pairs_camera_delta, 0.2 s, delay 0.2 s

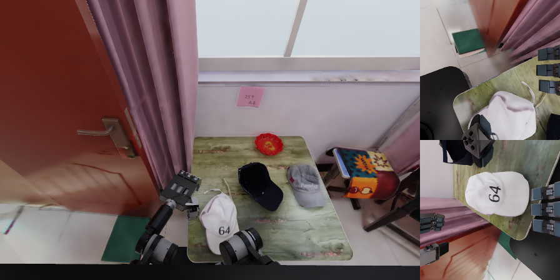R 110 444 829, -30 -50 81, 61 -75 -24, 103, tips -112 -46 142, -151 -162 133, -126 -183 133, -100 -202 126. L -90 289 870, -13 82 55, -30 -56 77, 114, tips -111 41 144, -162 175 127, -136 197 129, -110 216 121. Base. Camera 1088, 0 -66 -75

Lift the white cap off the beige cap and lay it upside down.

R: position x=-9 y=+9 z=+1 rotation rx=+1.0 ry=-0.4 rz=+0.4 grip=-1 thumb thumb_x=+0 thumb_y=+0 thumb_z=+0 index index_x=+0 index_y=+0 index_z=+0 middle middle_x=+0 middle_y=+0 middle_z=+0 ring ring_x=+0 ring_y=+0 ring_z=+0 | L: position x=+0 y=+0 z=+0 rotation rx=+0.0 ry=-0.1 rz=+0.0 thumb thumb_x=+0 thumb_y=+0 thumb_z=+0 index index_x=+0 index_y=+1 index_z=+0 middle middle_x=+1 middle_y=-1 middle_z=+0 ring ring_x=+0 ring_y=+0 ring_z=+0 | base forward=+0 left=+0 turn_left=+0.0
